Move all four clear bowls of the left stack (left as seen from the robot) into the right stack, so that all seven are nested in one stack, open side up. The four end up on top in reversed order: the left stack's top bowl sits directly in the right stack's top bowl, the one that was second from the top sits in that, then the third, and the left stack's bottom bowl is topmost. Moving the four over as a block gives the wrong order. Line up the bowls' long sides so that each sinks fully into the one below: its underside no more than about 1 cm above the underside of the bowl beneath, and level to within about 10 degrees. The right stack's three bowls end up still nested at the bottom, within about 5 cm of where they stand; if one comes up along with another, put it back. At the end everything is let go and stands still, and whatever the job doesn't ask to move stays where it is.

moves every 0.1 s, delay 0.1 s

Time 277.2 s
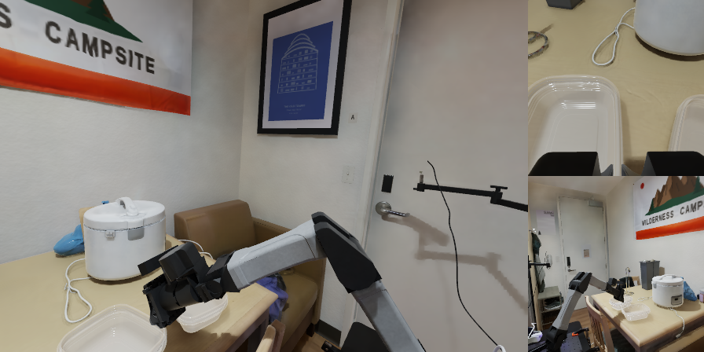C509 R440612367424555535541499591008

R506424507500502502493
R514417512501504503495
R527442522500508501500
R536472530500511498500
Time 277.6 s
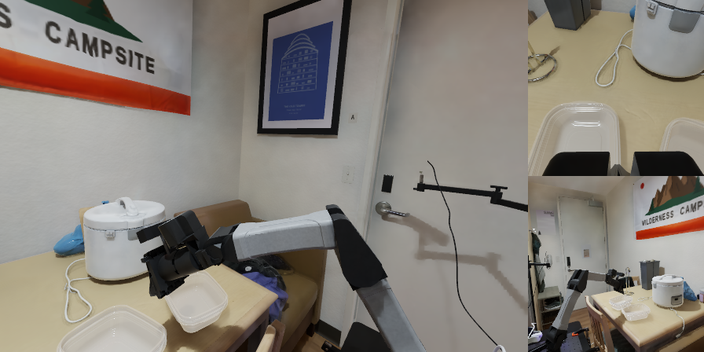C509 R439591367422551536542500591000

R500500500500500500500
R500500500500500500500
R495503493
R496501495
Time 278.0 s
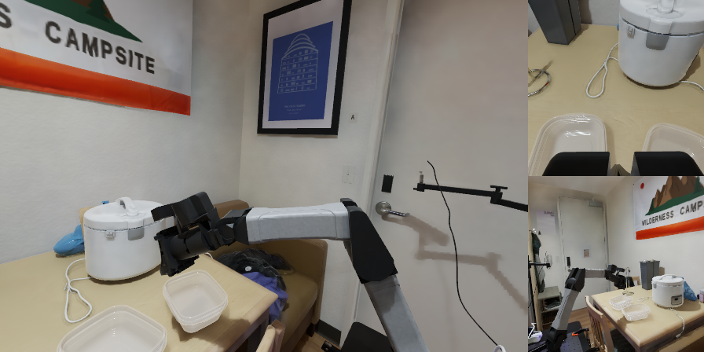C509 R443584371423549540546500589000

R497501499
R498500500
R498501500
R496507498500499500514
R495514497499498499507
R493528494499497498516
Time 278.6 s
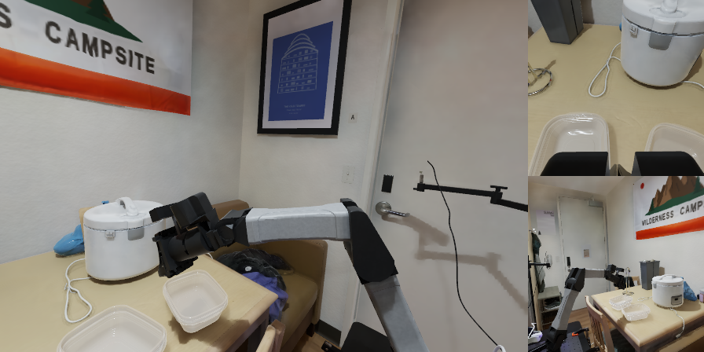C509 R443584371422549540546500589006

R490542490499496496505
R490550489499496495511
R492555489498496494504
R495550491499496495505
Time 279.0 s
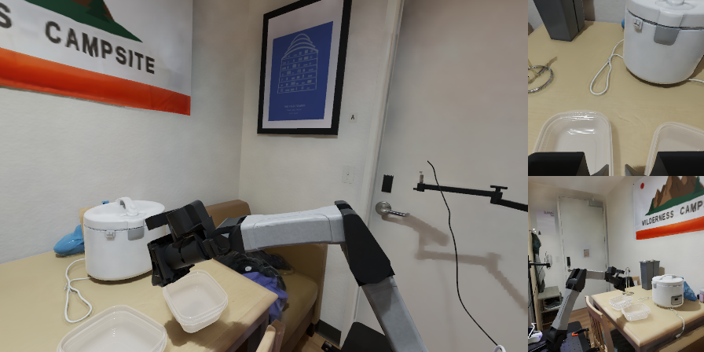C509 R441592369423551538544500590019

R496539493499497498500
R495530495
R494525495
R494523495
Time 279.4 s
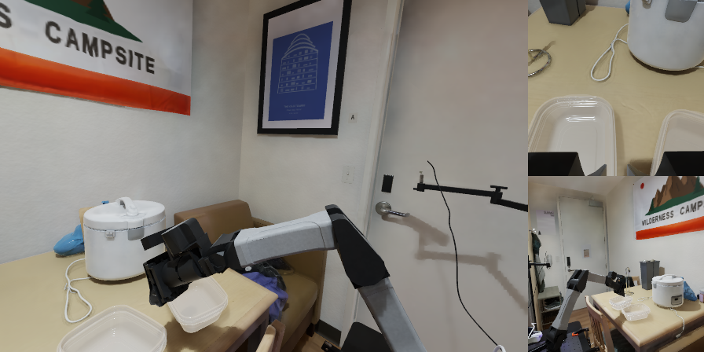C509 R441599368424553537544500590022

R496524495
R498526495499498498500
R499527495499498497500
R499528495499498497500
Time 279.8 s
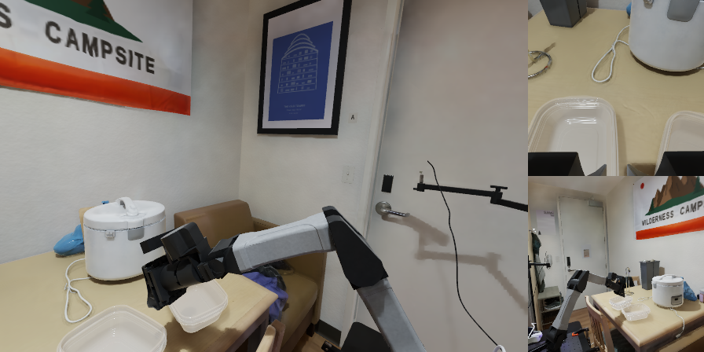C509 R440601368423551537543500590022

R500527495499498497500
R500525495499498497500
R500522495499498498500
R500519495499498498500
